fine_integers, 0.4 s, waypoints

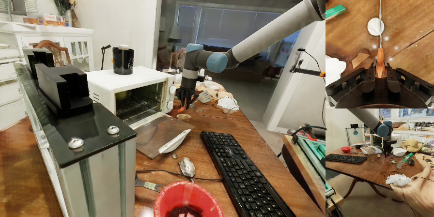R 612 -208 39, -1 0 -100, -95 32 1, 17. Camera 481 553 378, 28 -85 -44, -93 -36 11
61187,-20810,3879,18282,-25439,-160,1748

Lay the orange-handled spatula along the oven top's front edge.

59218,-19688,9973,23795,-20556,-31,0
